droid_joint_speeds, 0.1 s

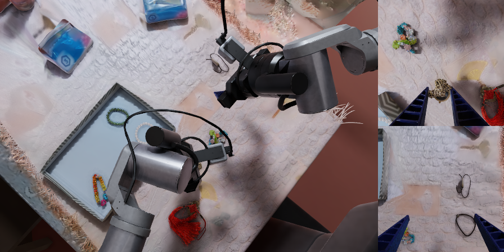R joints -35 -73 40 -131 -42 74 -24, 391 -260 148, 54 0 -84, 0 -100 0, 103. L joints -68 28 -65 -83 78 75 148, 317 -37 64, -19 -28 -94, -83 56 0, 36. Camera 284 27 861, 14 -17 -97, -76 -65 0

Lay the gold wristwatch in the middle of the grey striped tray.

[0.00, 0.00, 0.00, 0.00, 0.00, 0.00, 0.00, 0.00, -0.01, 0.00, -0.01, 0.01, 0.01, -0.01, 0.00, 1.00]
